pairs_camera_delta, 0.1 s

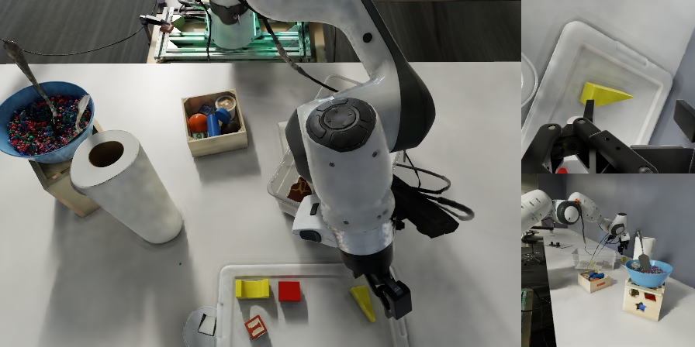R 186 194 545, 31 72 62, 39 50 -78, 78. Camera 670, -1 -48 -88

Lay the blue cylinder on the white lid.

position x=-16 y=-36 z=-22 rotation rx=+1.2 ry=-2.3 rz=-1.6 grip=-30
